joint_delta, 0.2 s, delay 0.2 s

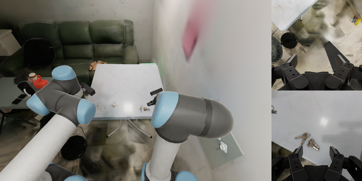R joints -196 -74 131 -174 -68 -37, 565 -175 156, 51 24 -83, 44 -90 0, 60. L joints -203 -116 116 -90 -90 17, 335 254 373, 1 1 -100, -64 -77 -1, 85. Camera -65 -12 975, 68 -3 -73, -4 -100 1

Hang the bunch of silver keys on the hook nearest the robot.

R496545461546540391501
